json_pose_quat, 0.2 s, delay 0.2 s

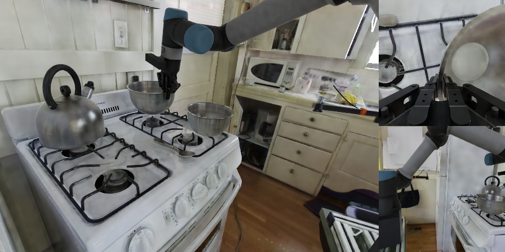R 755 -279 135, 18 -13 -98, 88 -43 22, 7. Camera 406 381 340, 31 -86 -41, -93 -37 6
{"arm": {"position": [0.755, -0.279, 0.135], "rotation": [0.102, 0.844, 0.524, 0.044], "gripper": 0.007}}

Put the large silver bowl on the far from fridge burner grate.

{"arm": {"position": [0.755, -0.277, 0.129], "rotation": [0.102, 0.845, 0.524, 0.044], "gripper": 0.000}}
